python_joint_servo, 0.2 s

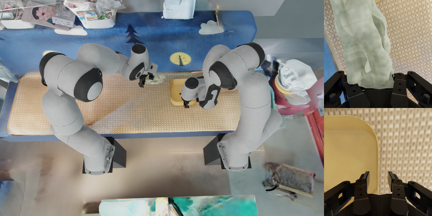R joints 37 33 -7 -144 -64 182 139, 316 -144 74, 8 1 -100, -100 -1 -8, 35. L joints -32 12 -2 -139 1 151 27, 404 127 222, -1 0 -100, -96 28 1, 0. Camera -224 28 1360, 36 -1 -93, -3 -100 0
right.servo_j([0.639, 0.574, -0.122, -2.513, -1.111, 3.173, 2.424])
right.gripper.move(0.035)
left.servo_j([-0.555, 0.211, -0.039, -2.434, 0.017, 2.636, 0.467])
left.gripper.move(0.000)

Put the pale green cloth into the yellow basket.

right.servo_j([0.616, 0.558, -0.100, -2.522, -1.099, 3.154, 2.407])
left.servo_j([-0.555, 0.211, -0.039, -2.434, 0.017, 2.636, 0.469])
